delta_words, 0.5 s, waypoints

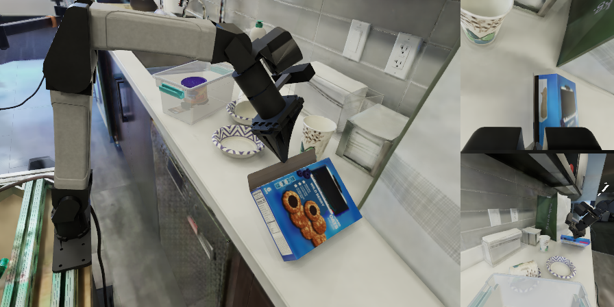R 137 342 502, 63 78 -1, 52 -42 -74, 1. Camera 463, 5 56 83, 100 -9 0

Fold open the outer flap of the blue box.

R right 29 up 41 near 53 tipnear 2 cw 10 tipright 3 close 1
